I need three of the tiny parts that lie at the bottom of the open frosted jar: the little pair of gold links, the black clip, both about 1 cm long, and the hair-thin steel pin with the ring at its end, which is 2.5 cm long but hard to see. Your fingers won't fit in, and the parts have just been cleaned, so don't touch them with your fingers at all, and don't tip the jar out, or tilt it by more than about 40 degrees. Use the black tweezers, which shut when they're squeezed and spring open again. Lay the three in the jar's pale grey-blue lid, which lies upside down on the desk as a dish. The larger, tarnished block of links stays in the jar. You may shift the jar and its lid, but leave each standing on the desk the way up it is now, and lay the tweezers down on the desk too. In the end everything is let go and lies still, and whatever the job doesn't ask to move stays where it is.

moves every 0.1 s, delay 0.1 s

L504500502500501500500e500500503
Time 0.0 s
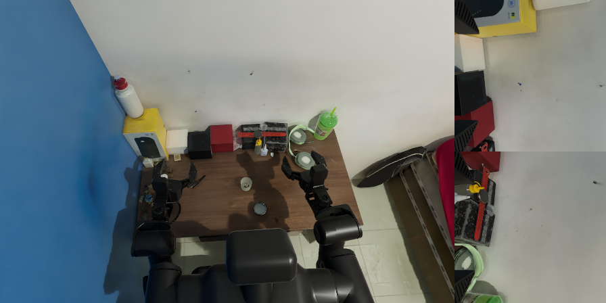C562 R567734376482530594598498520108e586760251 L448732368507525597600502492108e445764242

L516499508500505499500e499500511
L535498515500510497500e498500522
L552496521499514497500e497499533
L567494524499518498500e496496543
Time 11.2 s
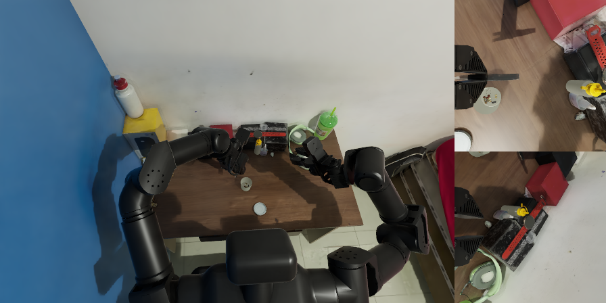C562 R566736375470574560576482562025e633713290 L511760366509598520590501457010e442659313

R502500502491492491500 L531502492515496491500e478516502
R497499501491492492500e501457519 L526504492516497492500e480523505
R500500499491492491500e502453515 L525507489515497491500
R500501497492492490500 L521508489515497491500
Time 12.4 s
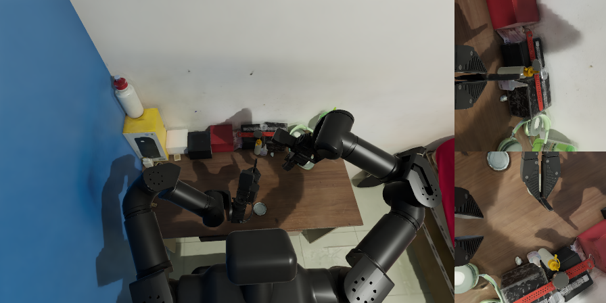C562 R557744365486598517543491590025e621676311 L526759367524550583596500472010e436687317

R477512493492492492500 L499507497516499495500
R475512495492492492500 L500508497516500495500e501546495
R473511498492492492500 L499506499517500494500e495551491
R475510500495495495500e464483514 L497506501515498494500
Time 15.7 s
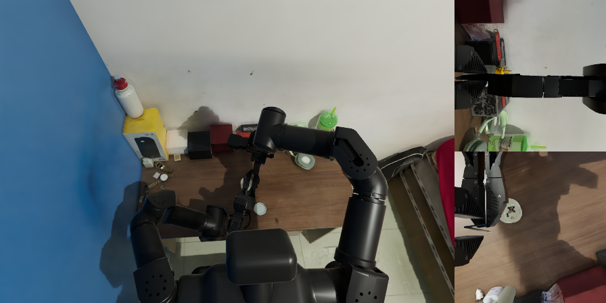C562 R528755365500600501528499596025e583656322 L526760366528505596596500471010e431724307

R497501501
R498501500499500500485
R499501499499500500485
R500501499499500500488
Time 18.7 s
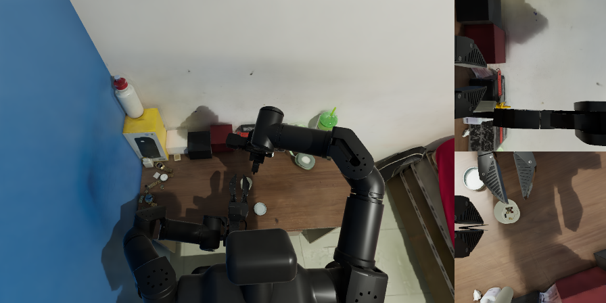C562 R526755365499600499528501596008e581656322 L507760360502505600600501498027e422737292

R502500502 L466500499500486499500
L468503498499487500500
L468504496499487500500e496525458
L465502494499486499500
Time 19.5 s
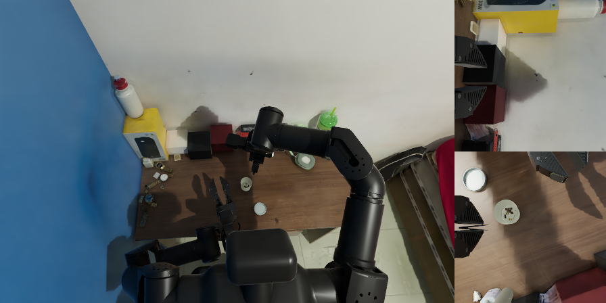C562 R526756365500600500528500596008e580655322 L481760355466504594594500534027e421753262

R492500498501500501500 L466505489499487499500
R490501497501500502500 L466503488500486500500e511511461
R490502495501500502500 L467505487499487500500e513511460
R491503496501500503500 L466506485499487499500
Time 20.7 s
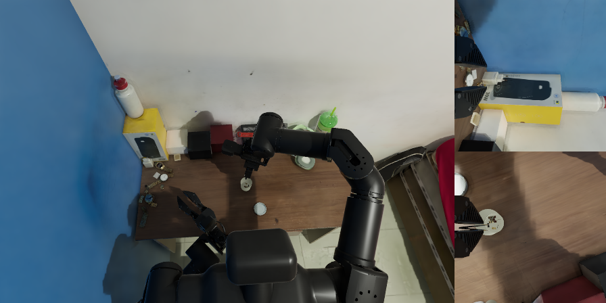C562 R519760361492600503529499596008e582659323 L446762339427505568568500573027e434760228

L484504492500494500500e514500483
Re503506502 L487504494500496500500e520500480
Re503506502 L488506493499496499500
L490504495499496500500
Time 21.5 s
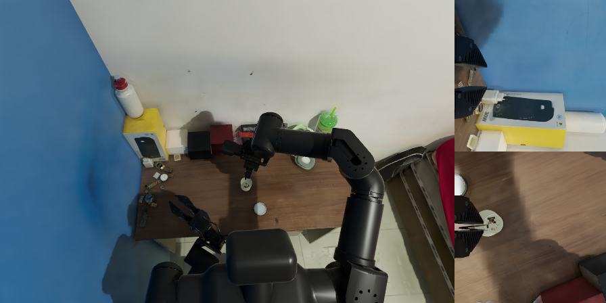C562 R519760361492600503529500596008e583660324 L438764334421505561561500579027e444759218

L496502498
L498502499e507500496
L499502499e507500496
L499503498
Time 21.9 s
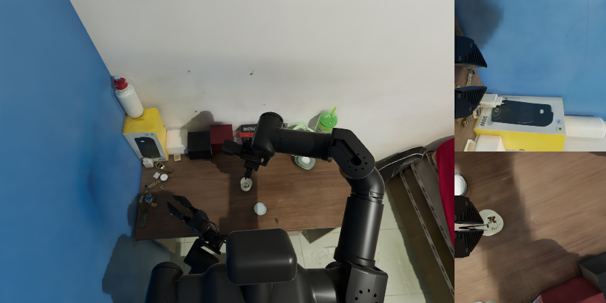C562 R519760361492600503529500596008e583660324 L437764334420505560560500580027e446759217

hold
hold
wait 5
R502500501
R504500502
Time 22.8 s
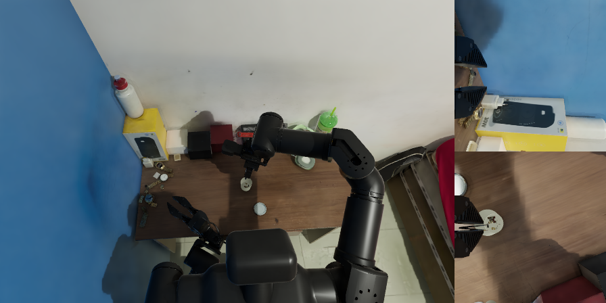C562 R519760362492600503529499596008e583660324 L437765334420505559559500580027e446759217

R503503501
R501505499
R501514498
R501522499
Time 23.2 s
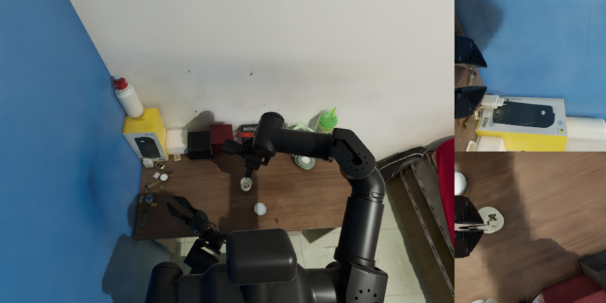C562 R519762363491600504530499596008e584661324 L437765334420505559559500580027e446759217

R502517497
R501515497
R499516499
R501518498e500516504
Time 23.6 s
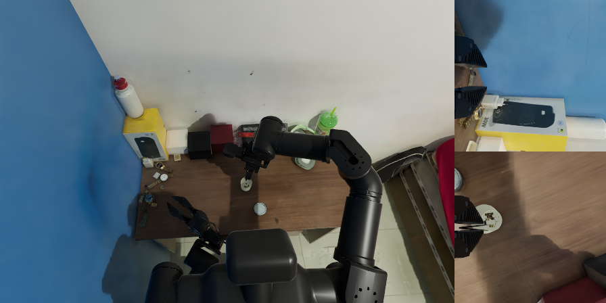C562 R520768362491600503530499596008e584665325 L437765334420505559559500580027e446759217

R500511498e501512503
R498508498
R499507500
R500508499
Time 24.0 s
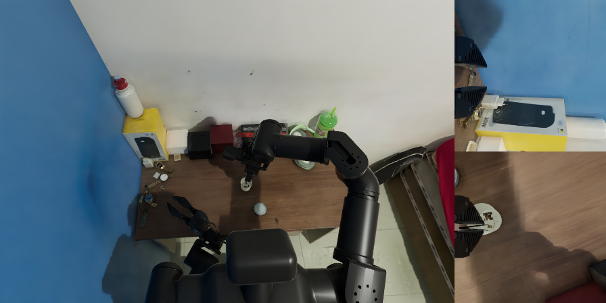C562 R520772362492600503529500596008e584668326 L437765334420505559559500580027e446759217

R500507499
R500507499
R500507499
R500507499
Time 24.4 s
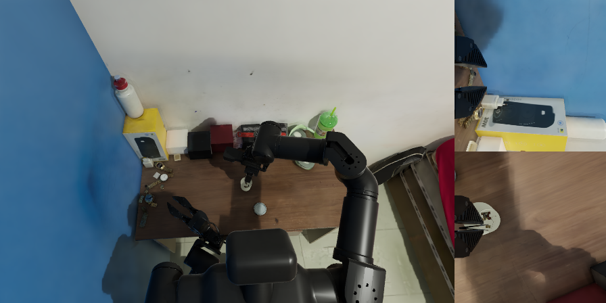C562 R520775362491600503530500596008e584670326 L437765334420505559559500580027e446759217

R500506499
R500504500
hold
hold
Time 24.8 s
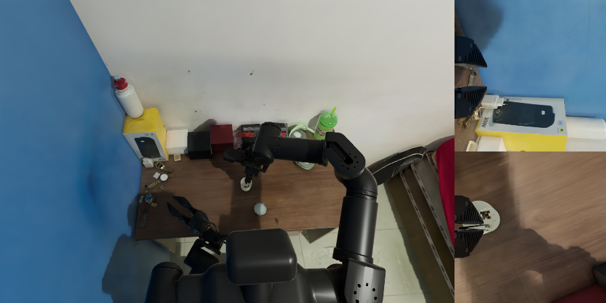C562 R520776362491600503530499595008e584671327 L437765334420505559559500580027e446759217

R499501498
R499501498
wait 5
R500501499
R500501499500500500492
R500500500500500500492
hold
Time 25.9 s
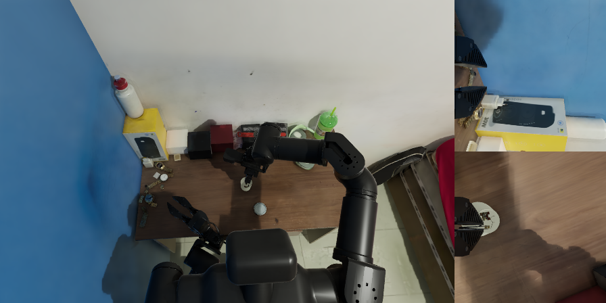C562 R520776362492600503529500596005e584671327 L437765334420505559559500580027e446759217

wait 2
R500497500
R500494500
R500487500
R499481501
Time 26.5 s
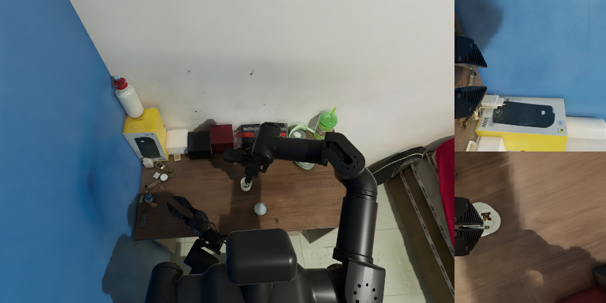C562 R520775361492600503529500596005e584669326 L437765334420505559559500580027e446759217

R499474502
R500471502
R499471502
R499473502e502490497
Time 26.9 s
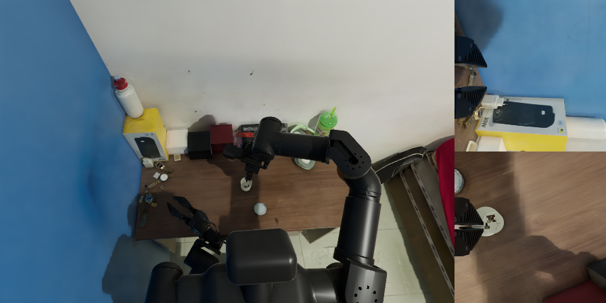C562 R520765361492600503529500596005e584665325 L437765334420505559559500580027e446759217

R499483502
R499492503
R500498502
R500498502
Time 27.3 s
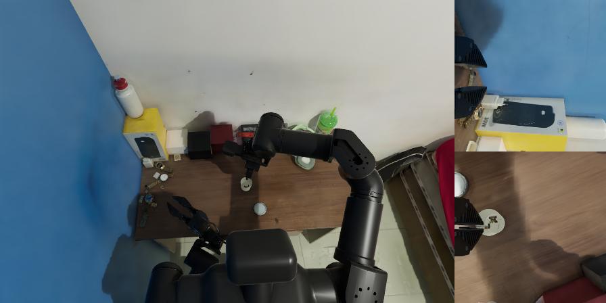C562 R520761362492600503529500596005e585663324 L437765334420505559559500580027e446759217

R500498502
R500498502
R500498501
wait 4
R504499492500497500497
R508498483499494500497
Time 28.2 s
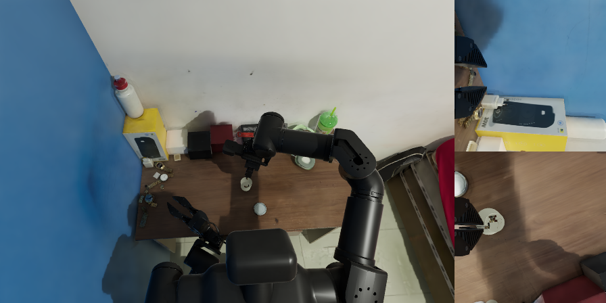C562 R520761361492600503528499596005e587663324 L437765334420505559559500580027e446759217

R512498473499490500497
R514499468499486500497
R509500479499491500497
R508501481499489500497
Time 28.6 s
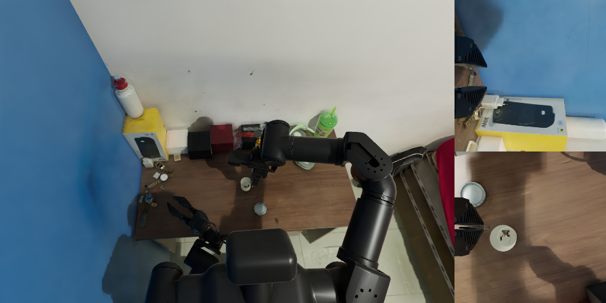C562 R525760351492600500514501599005e594662322 L437765334420505559559500580027e446759217

R510502476499484500497
R512504472499482500497
R512506475499482500497
R511508478499482500497
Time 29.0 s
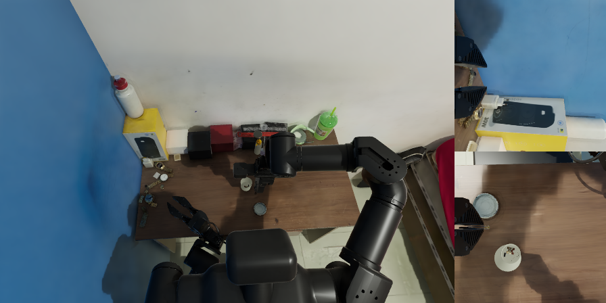C562 R529761342492600497490502600005e601661319 L437765334420505559559500580027e446759217

R510509479498482499497
R509511481498482499497
R508512483499482499497
R508515484498482499497
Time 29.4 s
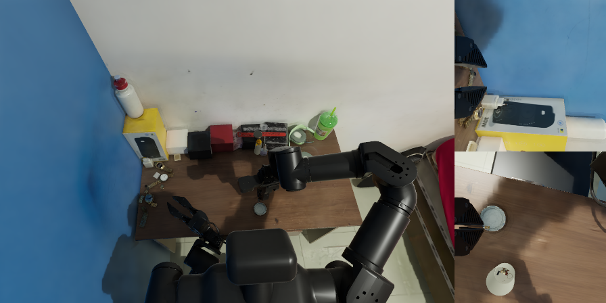C562 R533765336493600494465503594005e606661317 L437765334420505559559500580027e446759217

R507516486498482500497e510508498
R506511491499490500497e508508499
R504512492498496500497
R502513494499497499497
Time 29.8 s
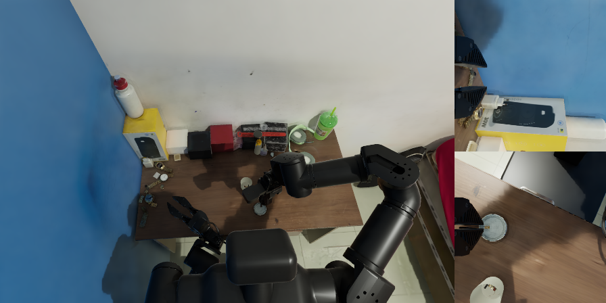C562 R534769333494600492450504586005e609663316 L437765334420505559559500580027e446759217

R503514494499497499497
R502512495
R502511495499498500497
R501510495499497500497
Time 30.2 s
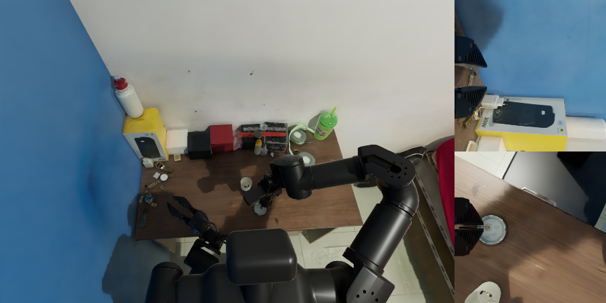C562 R535773332495600492447504585005e609664317 L437765334420505559559500580027e446759217

R501508495
R501507496
R501508497
R501506498
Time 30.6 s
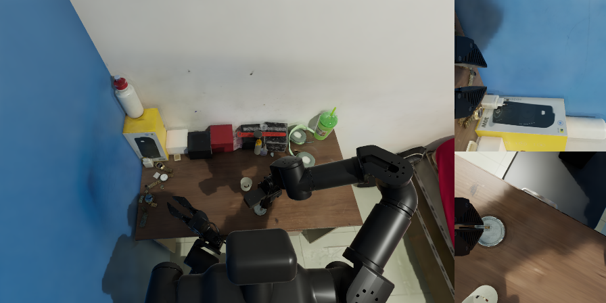C562 R535775331495599491446504584005e609665317 L437765334420505559559500580027e446759217

R500504498
R500502498
R500502498
R500501498
R500501498
R500501499
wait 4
R500500500500500500514
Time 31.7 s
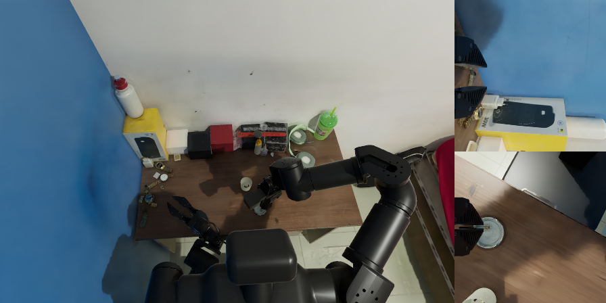C562 R535776331495599491446505584005e609666317 L437765334420505559559500580027e446759217

R500500500500500500505
hold
hold
hold
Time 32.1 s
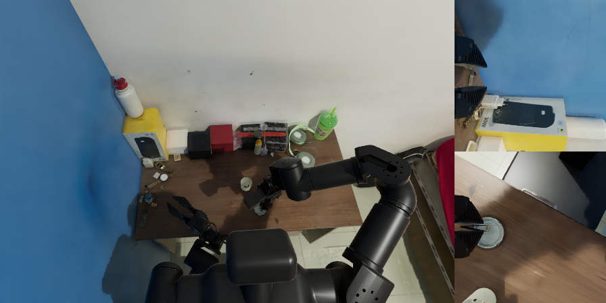C562 R535776331495599491446505584008e609666317 L437765334420505559559500580027e446759217

hold
hold
R500490501
R499479502
R496472508501493501500
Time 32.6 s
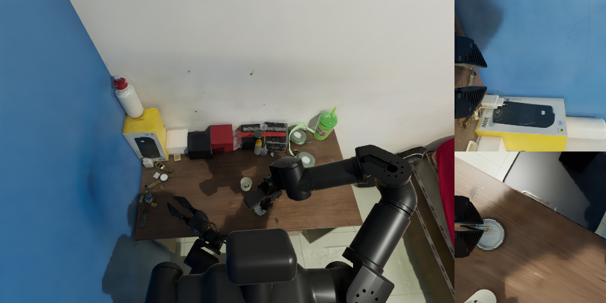C562 R536773331496599490446506584008e609664317 L437765334420505559559500580027e446759217

R495472511501486501500
R496478515502484501500
R496483516502484501500
R496487516501484501500
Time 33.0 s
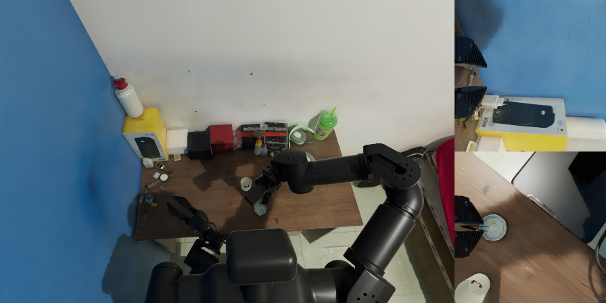C562 R533764335496599490428504569008e609661315 L437765334420505559559500580027e446759217

R495488517501484501500e499504502
R494491519501484501500e497507505
R491493520501483502500
R490495522501483502500
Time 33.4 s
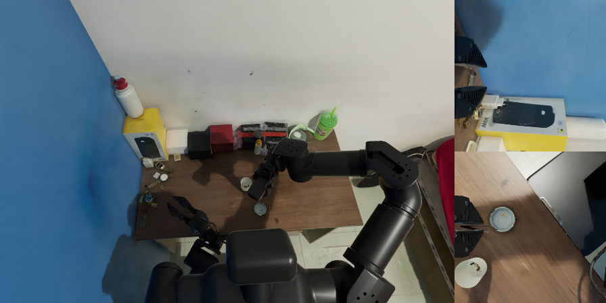C562 R531760341498599490413503549008e607662316 L437765334420505559559500580027e446759217

R490496524501483501500
R489498527501484501500
R488499526501486501500
R491500520501491501500
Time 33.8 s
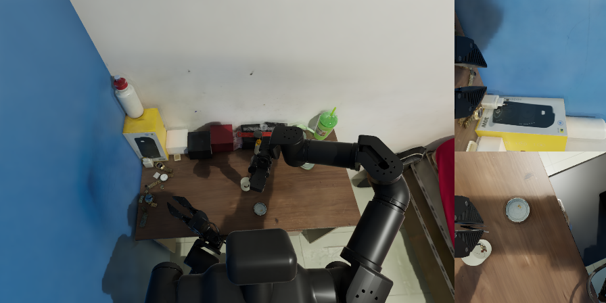C562 R526759351499600491404501527008e601665320 L437765334420505559559500580027e446759217

R492501516500494501500
R493501515500495501500
R494501513501495500500
R495501510501496500500
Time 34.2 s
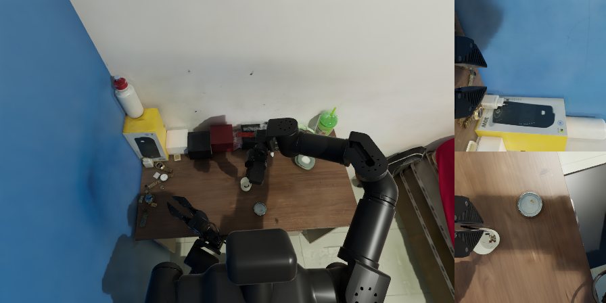C562 R524760356499600491402501519008e596667323 L437765334420505559559500580027e446759217

R495500508e494509504
R496500508500498501500e495510504
R495500507500497501500
R496501508
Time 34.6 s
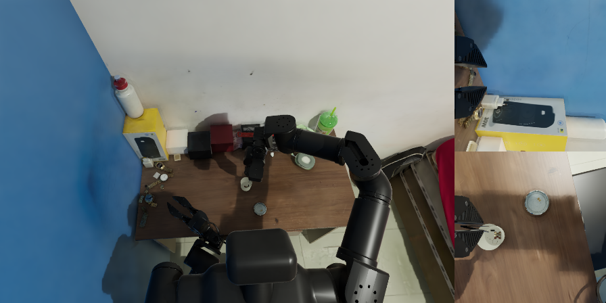C562 R523760360499600491401500515008e593670324 L437765334420505559559500580027e446759217

R495500507500498501500
R497500504
R498499501
hold
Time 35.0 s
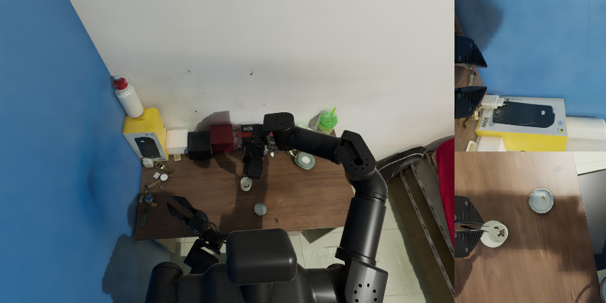C562 R522761361499600491401500513008e592671325 L437765334420505559559500580027e446759217

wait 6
R501502500
R503504499
R503513499
R503521499
R502525499
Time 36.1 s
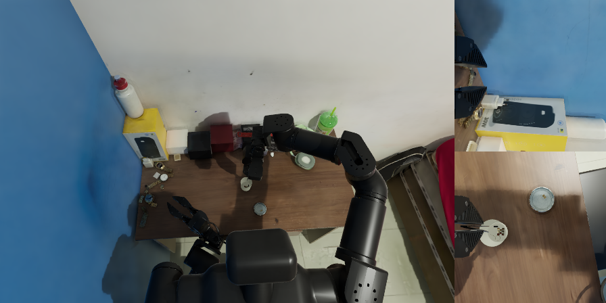C562 R522764361498600492401499513008e592673325 L437765334420505559559500580027e446759217

R501522499
R501518499
R502511499
R501509500
